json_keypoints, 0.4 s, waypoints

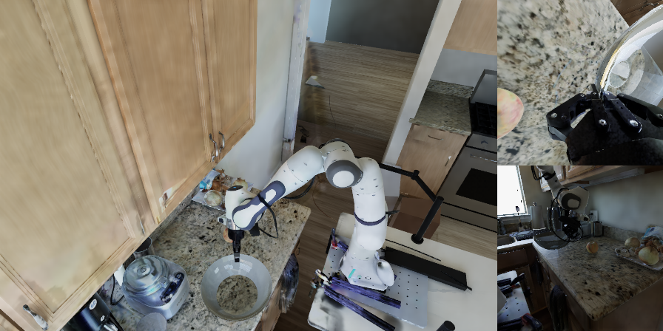R 493 245 78, -18 34 -92, -44 81 38, 6. Camera 114 932 1273, 33 -70 -64, -91 -42 0
{"arm": {"points": [514.7, 204.1, 188.9, 499.1, 234.2, 73.1, 487.7, 255.4, 83.1]}}

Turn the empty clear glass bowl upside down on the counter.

{"arm": {"points": [486.7, 256.4, 277.6, 491.2, 248.4, 157.5, 481.6, 266.2, 157.7]}}
